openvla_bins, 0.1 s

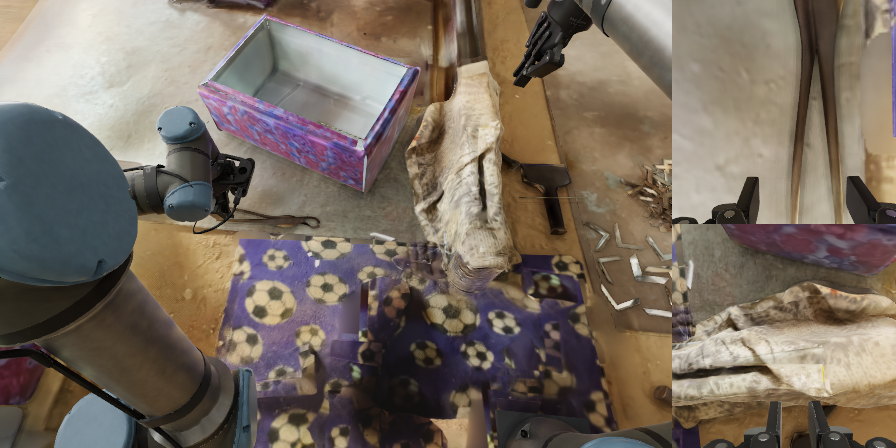R 348 -278 657, -15 43 89, 20 -87 45, 21. L -262 -50 892, 5 41 91, -16 90 -40, 60. Camera 806, -4 -45 -89

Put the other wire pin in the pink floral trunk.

148 146 155 128 125 124 62 128 128 128 128 128 128 174
